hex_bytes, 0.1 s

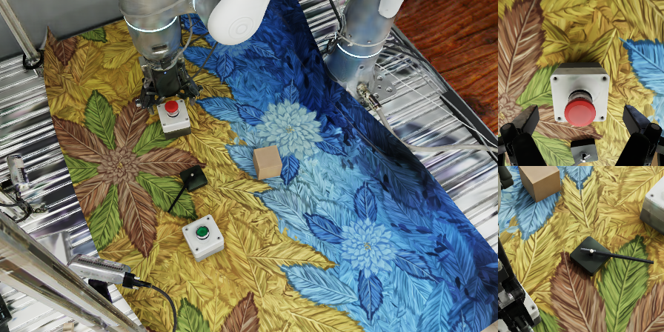R -161 902 618, 0 100 0, 96 0 29, 91. Camera 987, 3 89 45, 100 -4 0

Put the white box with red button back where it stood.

7FD7F9850800800800000
